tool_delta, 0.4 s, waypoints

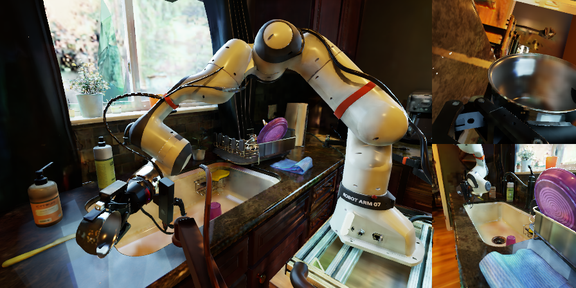R -253 293 384, -31 16 -94, 12 -97 -20, 84. Camera 395, 0 25 97, 100 0 0

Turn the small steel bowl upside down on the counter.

R500491498492495407460
